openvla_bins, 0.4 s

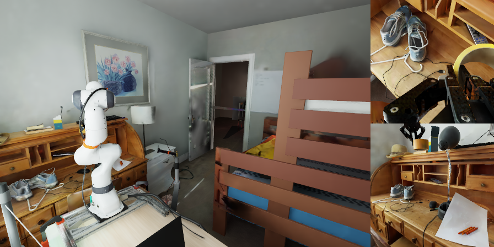R -847 44 1474, -68 73 7, -12 -20 97, 13. Camera 971, 0 -98 -21

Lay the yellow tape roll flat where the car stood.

191 169 167 128 174 138 0
